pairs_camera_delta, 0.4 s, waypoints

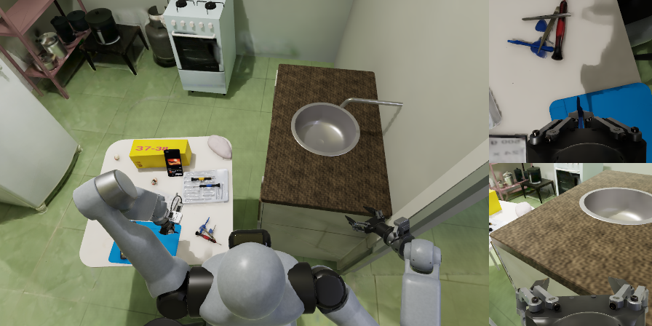R 444 196 1131, -36 -32 88, 90 -38 23, 90. L -324 312 1276, 3 52 85, -26 83 -50, 8. Camera 1317, -2 -52 -85

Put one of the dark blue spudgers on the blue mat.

L: position x=-32 y=+13 z=+12 rotation rx=+0.6 ry=+8.0 rz=+14.1 grip=-8
